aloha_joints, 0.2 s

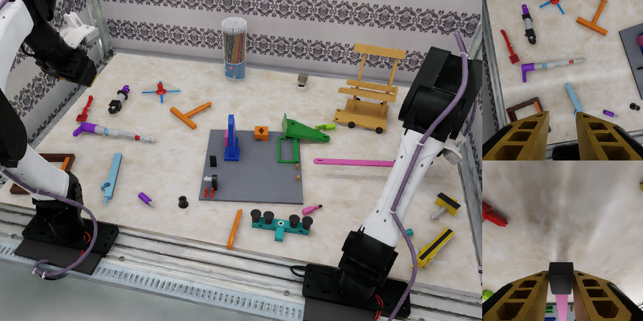R joints -23 117 88 -69 -12 57, 337 -402 55, -6 24 -97, -99 -16 2, 22. L joints 17 65 76 -78 11 23, 232 333 249, 42 -7 -90, -17 -99 0, 25. Camera -433 -181 755, 69 17 -70, 23 -97 -1
[0.305, 1.131, 1.326, -1.353, 0.197, 0.406, 0.27, -0.397, 2.046, 1.543, -1.207, -0.214, 0.991, 0.23]

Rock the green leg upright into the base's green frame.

[0.305, 1.131, 1.326, -1.353, 0.197, 0.406, 0.28, -0.406, 2.059, 1.500, -1.124, -0.203, 0.974, 0.00]
